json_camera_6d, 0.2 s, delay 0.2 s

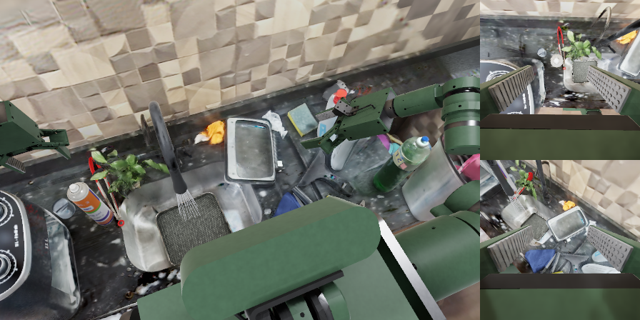R 178 -73 819, -55 13 82, 47 -77 44, 85. L -422 4 707, -7 32 95, 93 -32 18, 85. Base. Camera 1031, 0 -50 -87
{"right": {"position": [0.178, -0.073, 0.819], "rotation": [-0.686, -0.630, -0.363, 0.471, -0.765, 0.439], "gripper": 0.085}, "left": {"position": [-0.422, 0.004, 0.707], "rotation": [-0.357, -0.894, 0.272, 0.931, -0.318, 0.178], "gripper": 0.085}, "base": [0.000, 0.000, 0.000]}

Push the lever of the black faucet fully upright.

{"right": {"position": [0.178, -0.073, 0.819], "rotation": [-0.686, -0.629, -0.365, 0.470, -0.766, 0.438], "gripper": 0.085}, "left": {"position": [-0.422, 0.004, 0.707], "rotation": [-0.357, -0.893, 0.272, 0.931, -0.318, 0.178], "gripper": 0.085}, "base": [0.019, -0.001, 0.000]}
